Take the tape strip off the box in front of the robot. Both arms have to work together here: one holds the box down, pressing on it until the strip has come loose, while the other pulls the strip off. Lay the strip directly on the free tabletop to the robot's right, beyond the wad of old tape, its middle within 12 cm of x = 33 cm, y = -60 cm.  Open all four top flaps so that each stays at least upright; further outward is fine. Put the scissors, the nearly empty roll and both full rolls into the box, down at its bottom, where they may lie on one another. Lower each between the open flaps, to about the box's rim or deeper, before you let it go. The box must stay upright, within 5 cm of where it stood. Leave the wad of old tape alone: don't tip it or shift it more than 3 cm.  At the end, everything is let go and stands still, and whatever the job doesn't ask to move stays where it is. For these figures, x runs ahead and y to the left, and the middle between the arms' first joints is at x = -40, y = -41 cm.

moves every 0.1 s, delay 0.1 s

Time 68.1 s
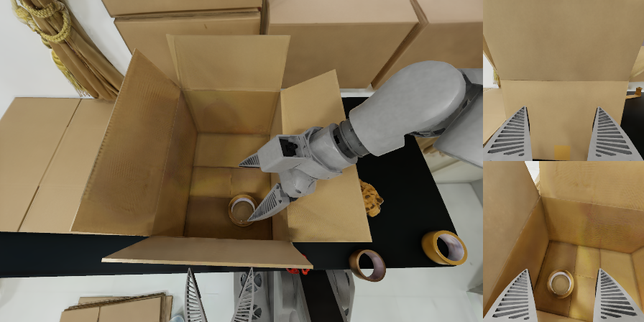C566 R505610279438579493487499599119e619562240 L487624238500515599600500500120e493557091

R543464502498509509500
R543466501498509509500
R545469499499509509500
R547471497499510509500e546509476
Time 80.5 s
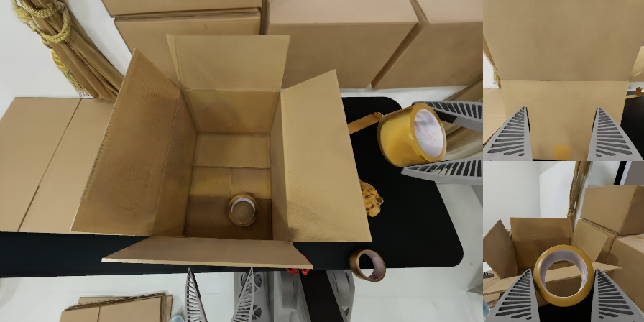C566 R565571290415540534534492594109e669574200 L487624238500515599600500500120e493557091

R471482512501495499500
R471481513501495498500
R469485513501496497500
R468487513501496497500
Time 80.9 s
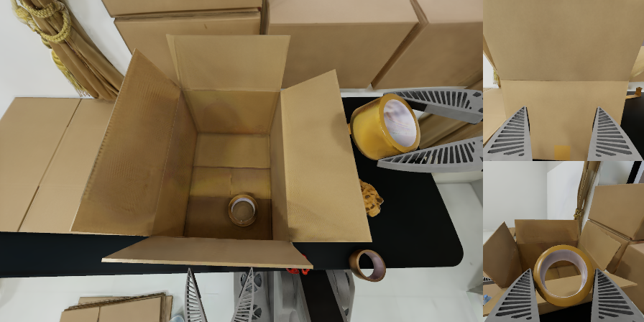C566 R552567292414543527526493596109e662571213 L487624238500515599600500500120e493557091

R468492512501496497500
R468496512500496497500
R468502510500497497500
R468505509500497497500
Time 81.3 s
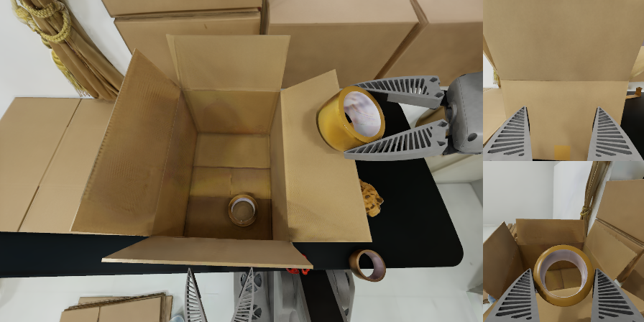C566 R539568295415547521520493598109e652569225 L487624238500515599600500500120e493557091

R470510509499497496500
R471512508499498496500
R472514508499499496500
R473517507499499496500
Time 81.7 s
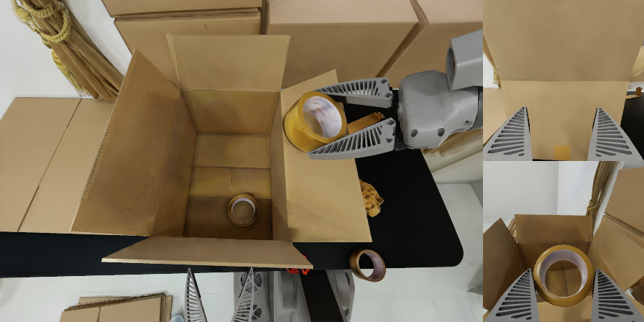C566 R526575297417553516516495599109e643567232 L487624238500515599600500500120e493557091

R475519507500499496500
R476521507500499496500
R476522506499499496500
R476521506499500496500e481495509
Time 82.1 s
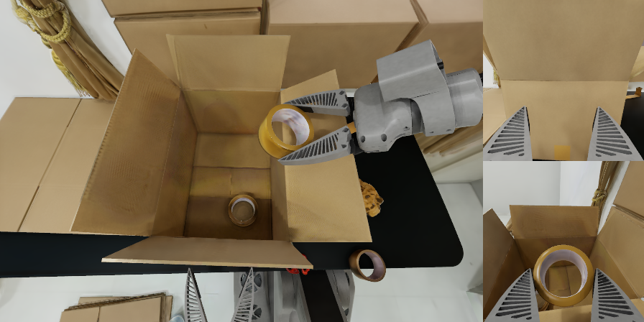C566 R517585298420558513514497599109e634567236 L487624238500515599600500500120e493557091

R476522506500500496500e481495508
R477521506500499496500
R478523506500500496500
R479523506500500496500
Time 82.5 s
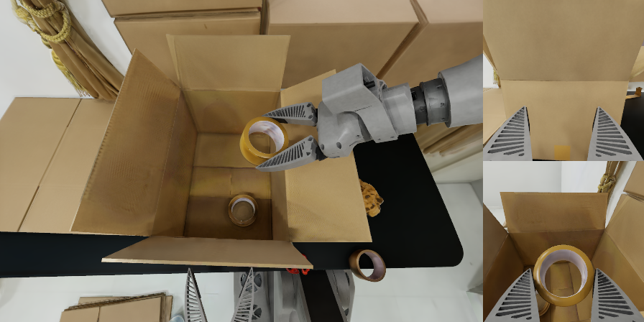C566 R508595299424563512514498599109e626567238 L487624238500515599600500500120e493557091

R479525505500500496500
R479524506500500497500
R479525505500500497500
R480527505500500496500
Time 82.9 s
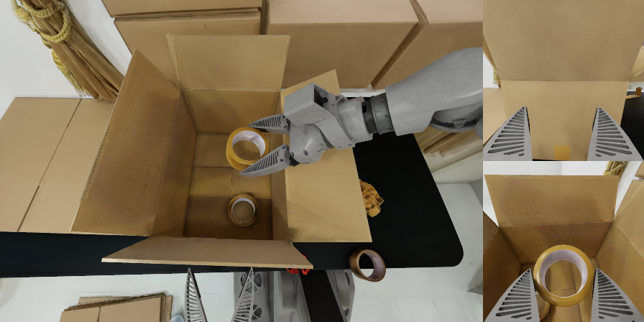C566 R500607300427568510514499599109e617567238 L487624238500515599600500500120e493557091

R480527504500500496500
R481526505500501497500
R481526505500501497500
R481528504500500496500
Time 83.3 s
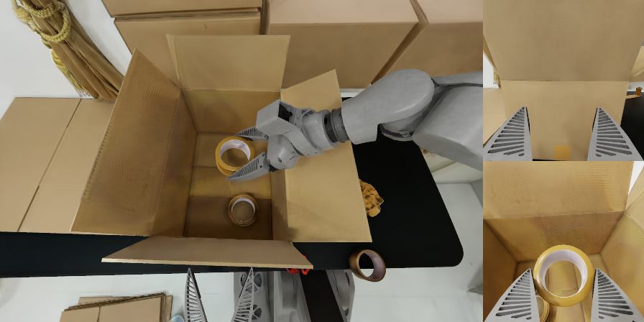C566 R493617300430571510514500599109e609568238 L487624238500515599600500500120e493557091

R482526503500500496500
R485520503
R488516504501500498500
R494510504
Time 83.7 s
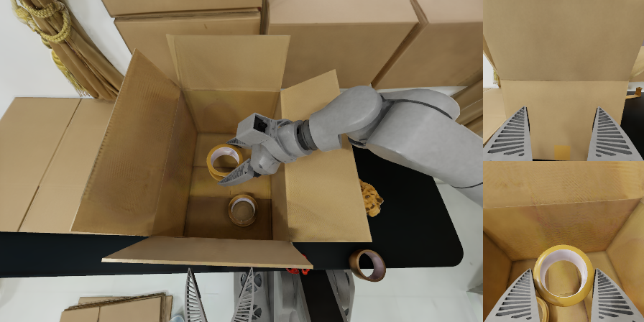C566 R486628301434574509515501599109e599567236 L487624238500515599600500500120e493557091

R495508503
R495508504501500499500
R495509503
R496507503501500498500
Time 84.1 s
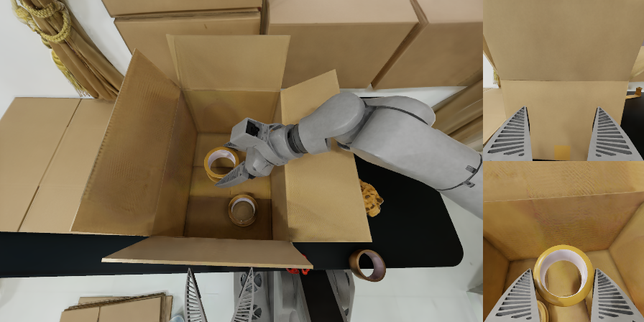C566 R484632301434575509515502599109e596567235 L487624238500515599600500500120e493557091

R497506503
R497504503
R498504504
R498505504
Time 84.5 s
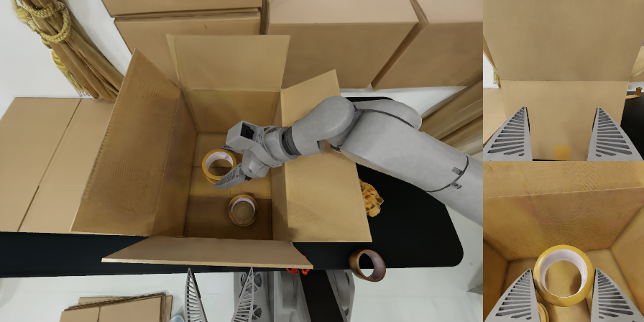C566 R483634301435576509515502599109e593567234 L487624238500515599600500500120e493557091

R498505503501500499500
R499503502
R500501503501500499514
R501500504501500499512
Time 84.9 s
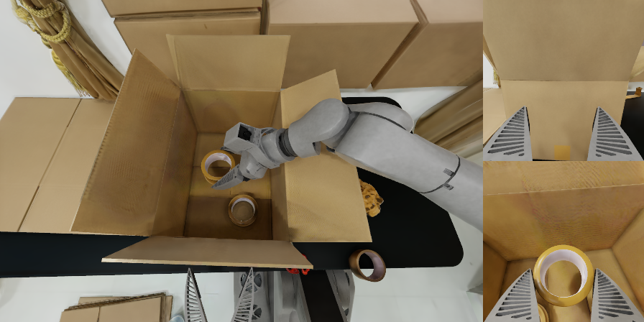C566 R482635301436576509516502599112e591566234 L487624238500515599600500500120e493557091

R501500504501500499509
R502500503
R502500503
R501500503
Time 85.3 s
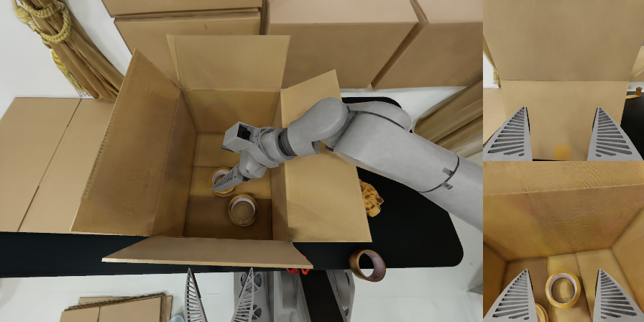C566 R482635301436576509516502599119e591566234 L487624238500515599600500500120e493557091

R501500502
hold
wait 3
R513481495501498501500
R526462490501497503500
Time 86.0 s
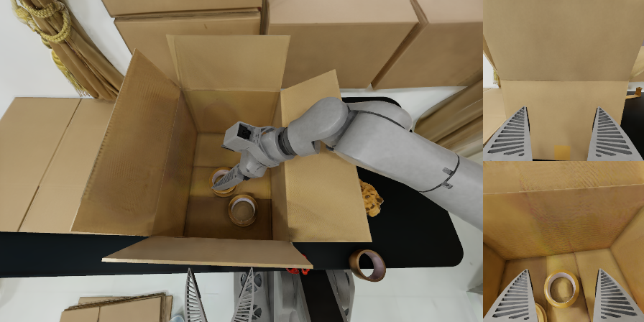C566 R483632301436576509514500599119e595566235 L487624238500515599600500500120e493557091

R535456489500498504500
R538459488500498503500
R538459487499498503500
R538459487499499503500
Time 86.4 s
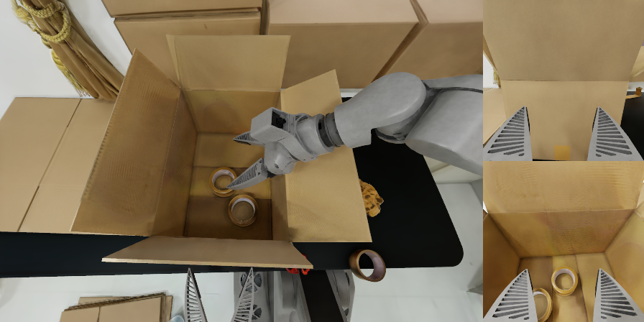C566 R497613295431572507510500600119e613566238 L487624238500515599600500500120e493557091

R539459487500499503500
R540460486500499504500
R542463485500499504500
R543467482500500504500
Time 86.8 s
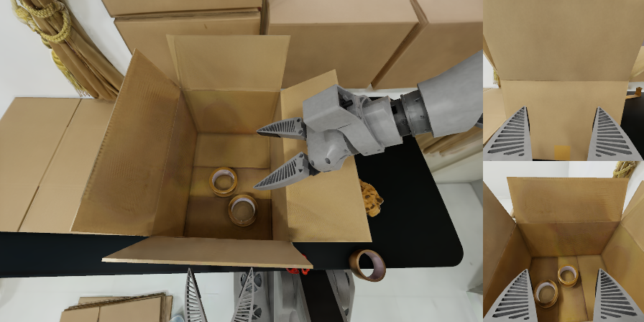C566 R512595290427568506507499600119e629564238 L487624238500515599600500500120e493557091

R543471482499500504500
R543476480499500503500
R538482483499501503500
R532489484499501503500
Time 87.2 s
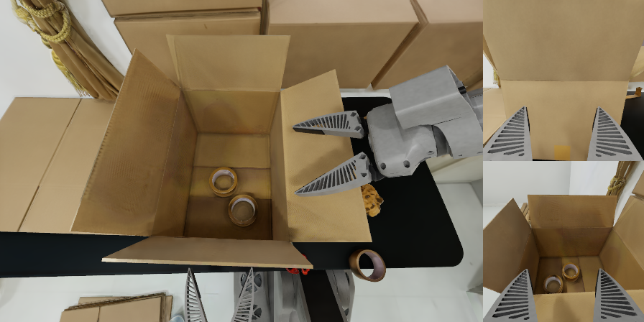C566 R528582284423563506507499600119e644564233 L487624238500515599600500500120e493557091

R531493484498501502500
R530493484499501503500
R530494484499502503500
R531498482498502502500e534497472
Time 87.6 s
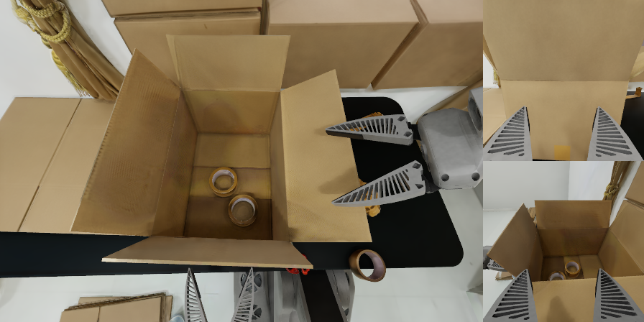C566 R540578278420560508509500600119e656564225 L487624238500515599600500500120e493557091

R531501481499502502500e536495469
R533500486500502502500
R532506483499502502500
R531508481498502502500
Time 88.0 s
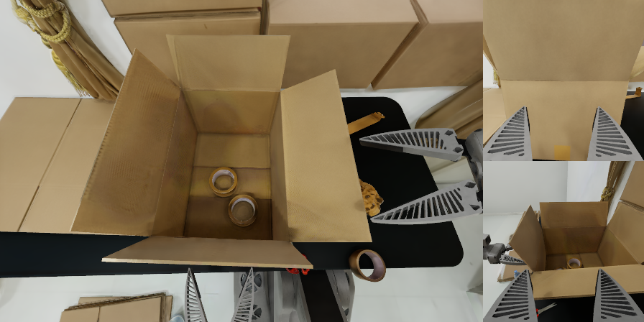C566 R552576272418557510512500599119e669562213 L487624238500515599600500500120e493557091

R531513480498502501500
R531514480
R529518479497502500500
R528521478497502500500e508509459
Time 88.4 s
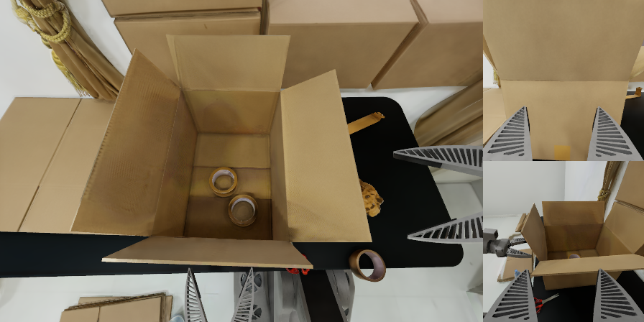C566 R565577266417555513514499599119e678561196 L487624238500515599600500500120e493557091

R527527477496502499500e499524463
R523532475494502500500
R521531477495502499500
R520529478497502499500
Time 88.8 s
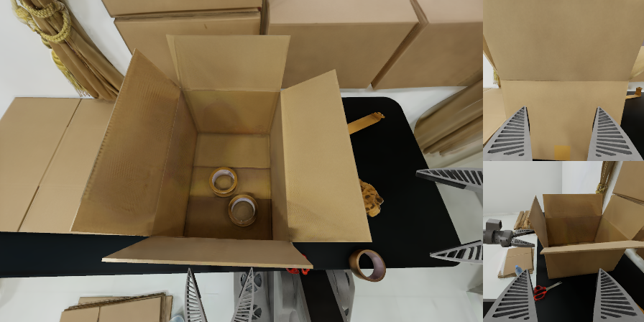C566 R575585260419557514517500599119e680565183 L487624238500515599600500500120e493557091

R519529480497502499500
R517530480497502499500
R517529482498502499500
R516529482498502499500
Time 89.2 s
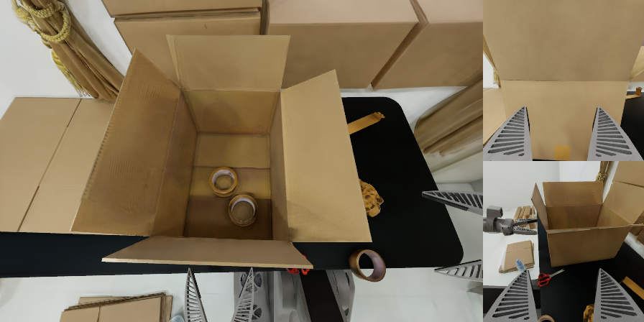C566 R584597253421560516520501598119e678570168 L487624238500515599600500500120e493557091

R514529483498502498500e499499468
R513530483498502498500e501494469
R514533483498502497500
R514532485498502497500
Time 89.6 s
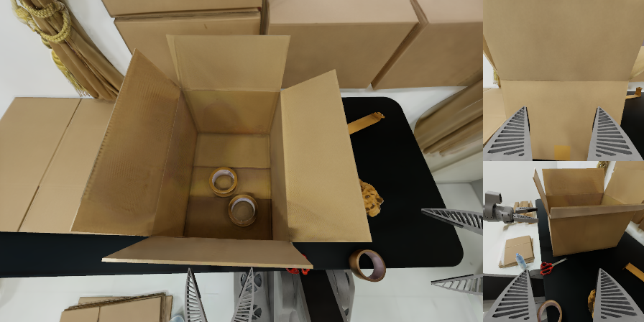C566 R590609248424563517523501597119e677571156 L487624238500515599600500500120e493557091

R512530486498502497500
R512530486498502497500e499492477
R511531487499502497500e500490478
R512534487498502496500
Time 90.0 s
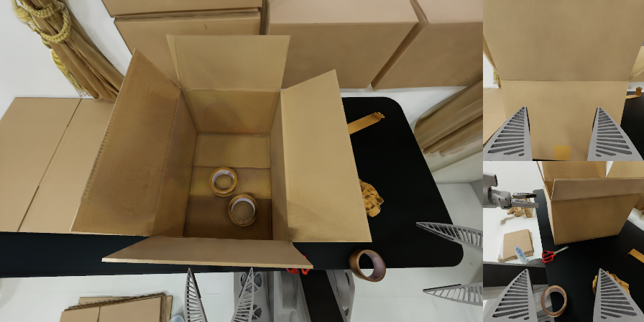C566 R595621243428567518525501597119e676570148 L487624238500515599600500500120e493557091

R511533487498503496500
R511533487498503497500
R509532487498502497500
R509533488499502496500
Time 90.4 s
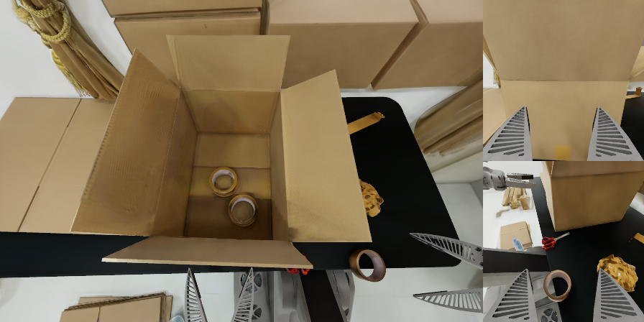C566 R599634238432571519528501596119e675569141 L487624238500515599600500500120e493557091

R508530489499502497500
R507525490498502498500
R506521493499502498500
R504512496
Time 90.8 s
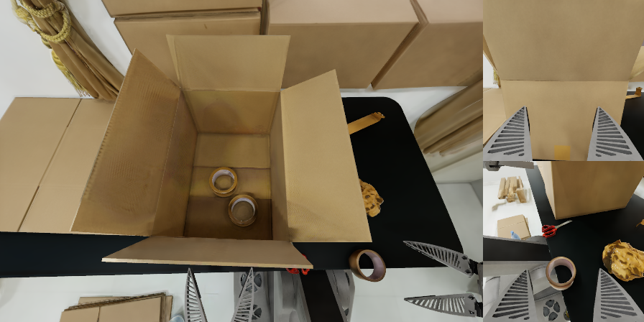C566 R602644235436574520530501595119e674569138 L487624238500515599600500500120e493557091

R503510497499501499500
R504511497
R504511497499501498500
R503509497
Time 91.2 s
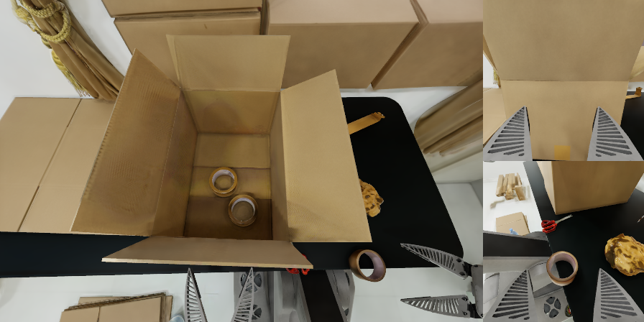C566 R603648234437575520531501595119e673569137 L487624238500515599600500500120e493557091

R502508497
R502507497
R503507498500501499500
R503507498
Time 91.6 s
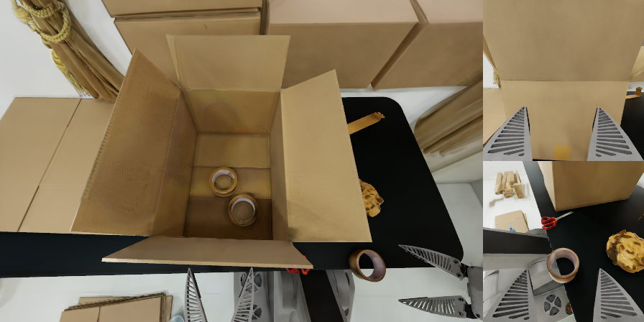C566 R604650233438576520531501595119e673568136 L487624238500515599600500500120e493557091

R502506497
R502504498
R501503499
R501502499
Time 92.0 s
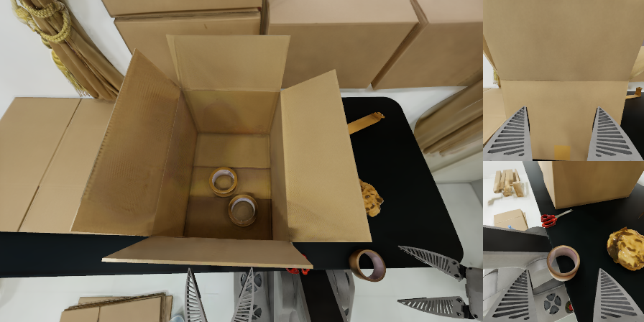C566 R604652233438576520532501595119e673568136 L487624238500515599600500500120e493557091

hold
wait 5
R494509504
R487518506
R483520509
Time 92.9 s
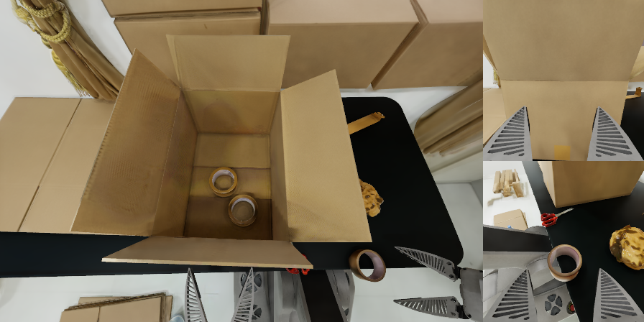C566 R601656232438576520532502595119e673570137 L487624238500515599600500500120e493557091

R484520511
R485520512
R486520512
R491514511
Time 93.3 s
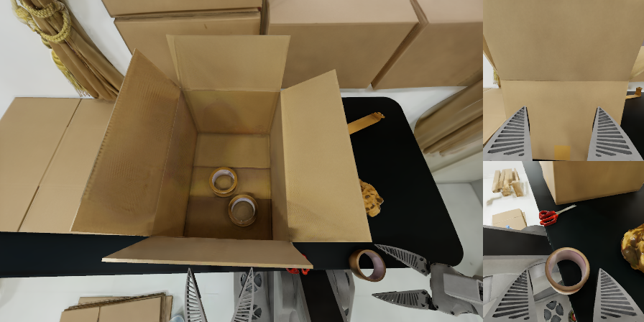C566 R593665234438576519532502595119e672574142 L487624238500515599600500500120e493557091

R495507509
R498503505500501499494
R500501502500501499494
R500500501500500500488
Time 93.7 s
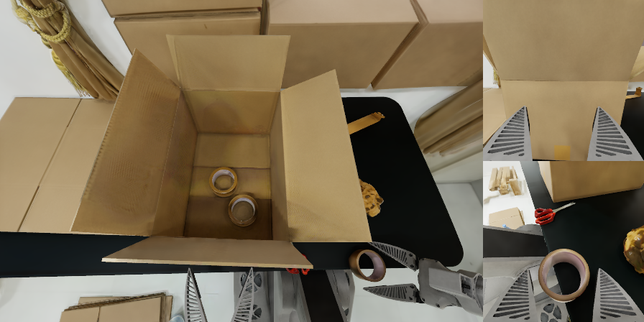C566 R592667237439576521532500595113e672576144 L487624238500515599600500500120e493557091

R500500500500500500488
R499500499500500500488
R499500499500500500488
R499500500500500500488
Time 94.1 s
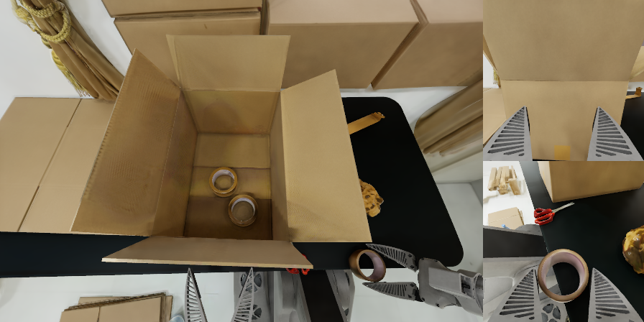C566 R592667237439576521532500595093e671576144 L487624238500515599600500500120e493557091

R500500499500500500488
R500501499500500500494
R500501500500500500494
R500492500499500500494
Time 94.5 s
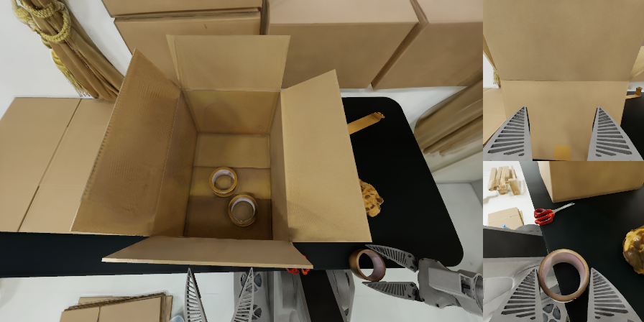C566 R592667237439576521533500595092e672576144 L487624238500515599600500500120e493557091

R500483500499500500504
R501474498
R503471495
R505467492
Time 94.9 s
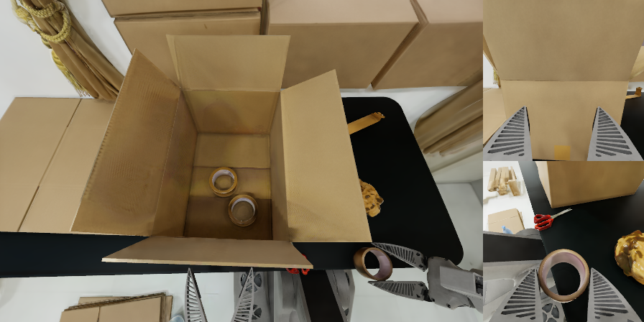C566 R593657238439576521533500594092e673573143 L487624238500515599600500500120e493557091

R506464491
R502480491
R498496493
R498500497
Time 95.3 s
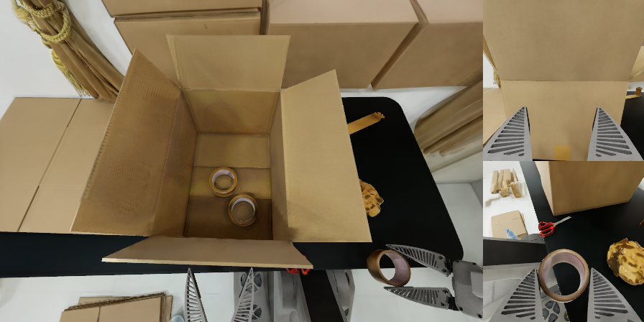C566 R595649236439577521532500595092e674570141 L487624238500515599600500500120e493557091

R499499498
R499499498
R499499499
hold
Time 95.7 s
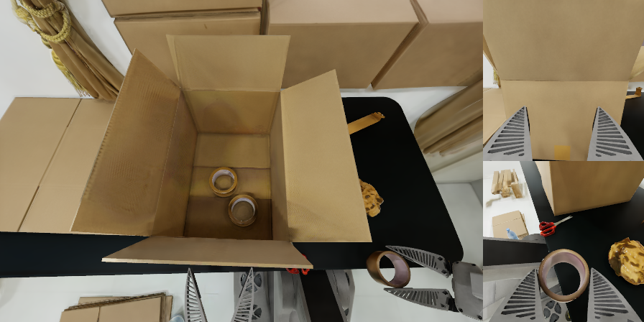C566 R595649236439576520532501595092e674570141 L487624238500515599600500500120e493557091

hold
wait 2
R496478509502499503500
R491456518504497507500
R488448522504497509500
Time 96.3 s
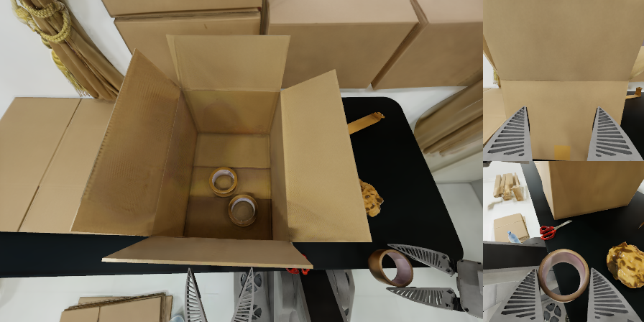C566 R593640239435573520531501595092e674571143 L487624238500515599600500500120e493557091

R488447523504497509500
R489447525505497509500
R489447525505497508500
R488446525505497508500
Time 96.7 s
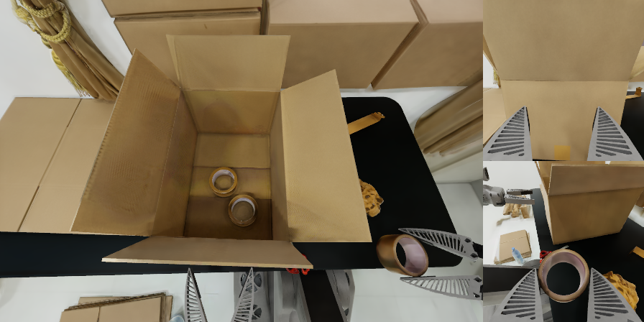C566 R588618247424562520526501596092e675573151 L487624238500515599600500500120e493557091

R488447525505497508500
R487448526504497508500
R485448526504496508500
R483449526505496508500
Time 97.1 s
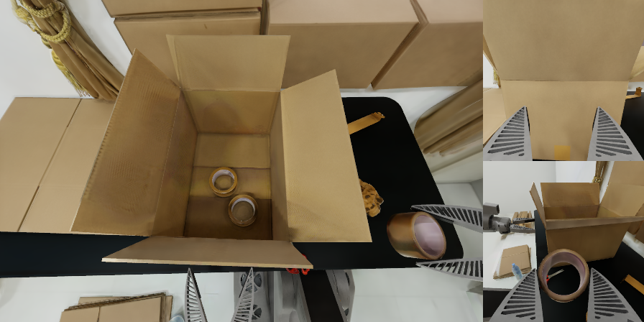C566 R581597256416551519522500598092e677572164 L487624238500515599600500500120e493557091

R482449526505496508500
R478449527505495507500e507484542
R476450529505495507500e505483545
R473455529506495506500
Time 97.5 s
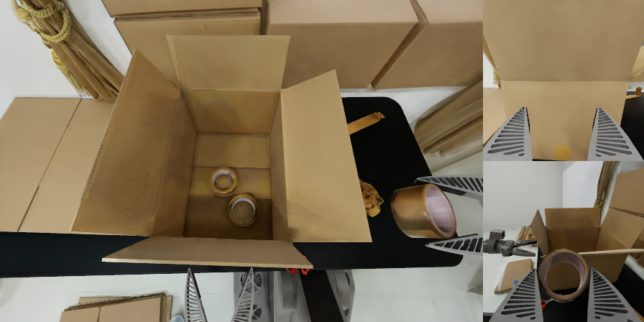C566 R571580264409540513514500599092e678569180 L487624238500515599600500500120e493557091

R470458527506495505500
R470466523506495503500
R471473521505496502500e480511543
R470483518504496501500e476515540
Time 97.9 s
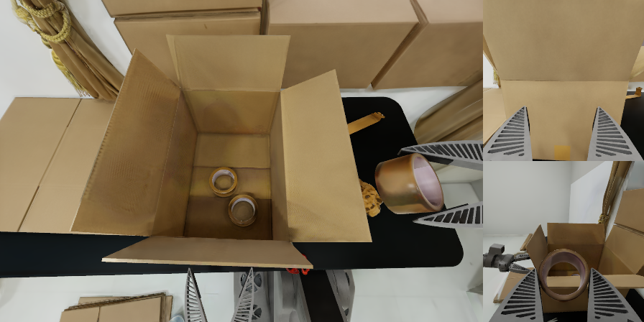C566 R559570271407535508507497600092e674568196 L487624238500515599600500500120e493557091

R466489513503495502500
R466495511502496501500
R467499510501496499500
R467504510501497498500
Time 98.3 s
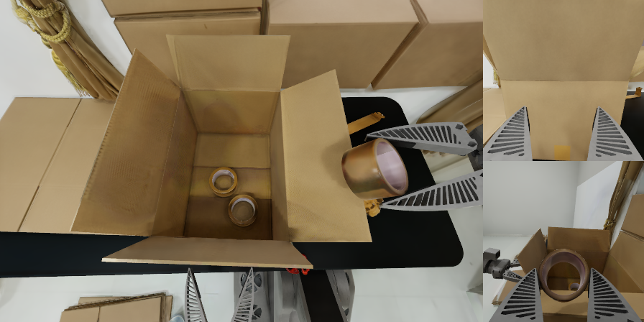C566 R545570275406535502500496600092e665572210 L487624238500515599600500500120e493557091

R467505509502497498500
R468509508501497498500
R469511507501497498500
R470514506501497497500
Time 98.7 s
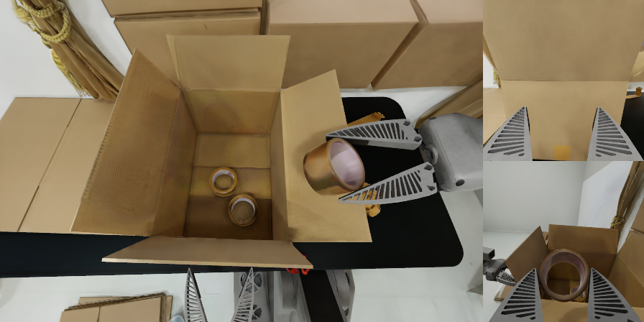C566 R533574277407538497495496600092e655574219 L487624238500515599600500500120e493557091

R470515506500498496500
R471516505500498496500
R471518505501498496500
R472520504501498496500
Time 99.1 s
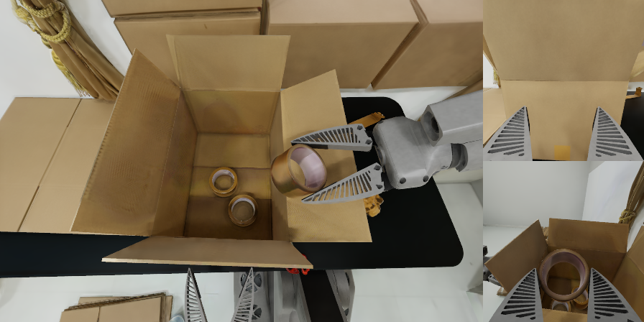C566 R522581278410542494492496600092e647574224 L487624238500515599600500500120e493557091

R473520503500498495500
R473521503500498495500
R473520504501498495500
R474522503501499495500
